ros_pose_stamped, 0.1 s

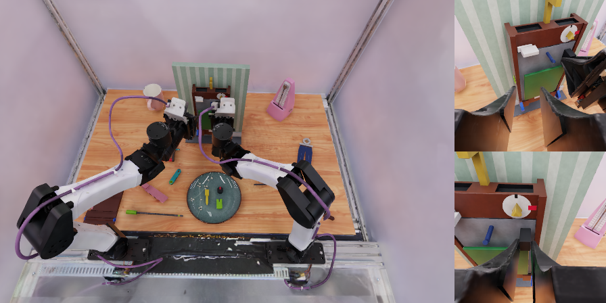R 438 -43 255, 100 -2 5, -2 -100 1, 14. L 388 64 278, 93 -36 -4, -36 -93 0, 33. Camera -120 -49 917, 50 -1 -86, 1 -100 2
right_pose: {position: {x: 0.4381, y: -0.0428, z: 0.2547}, orientation: {x: 0.688, y: -0.005, z: 0.726, w: 0.009}}
right_gripper: {position: 0.0139}
left_pose: {position: {x: 0.3875, y: 0.0642, z: 0.2785}, orientation: {x: 0.709, y: -0.129, z: 0.681, w: 0.127}}
left_gripper: {position: 0.0328}

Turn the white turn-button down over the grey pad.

right_pose: {position: {x: 0.4411, y: -0.0424, z: 0.2539}, orientation: {x: 0.692, y: -0.002, z: 0.722, w: 0.000}}
right_gripper: {position: 0.0000}
left_pose: {position: {x: 0.4001, y: 0.0568, z: 0.2892}, orientation: {x: 0.702, y: -0.121, z: 0.692, w: 0.122}}
left_gripper: {position: 0.0331}
